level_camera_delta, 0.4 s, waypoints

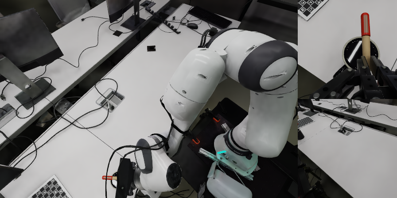R -119 780 47, -58 81 3, 4 0 100, 11. Camera 929, 0 85 52, 100 0 0

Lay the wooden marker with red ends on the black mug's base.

R505512497500499502489
